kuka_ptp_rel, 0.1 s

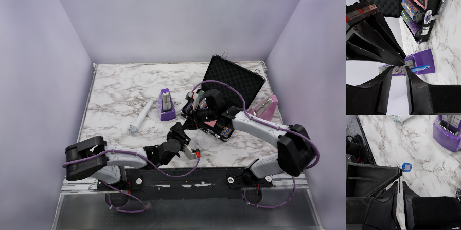R joints 37 82 50 -8 -36 7, 223 -2 148, 13 85 -51, 78 -40 -48, 8. L joints -75 78 25 32 -38 76, 218 21 146, 78 -55 -29, -25 15 -96, 24. Camera -171 60 941, 50 -1 -87, -2 -100 0

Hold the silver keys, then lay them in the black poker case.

R: PTP_REL {A1 -0.09, A2 0.11, A3 0.16, A4 -0.20, A5 -0.11, A6 0.11}
R: GRIP(0.0)
L: GRIP(0.0)
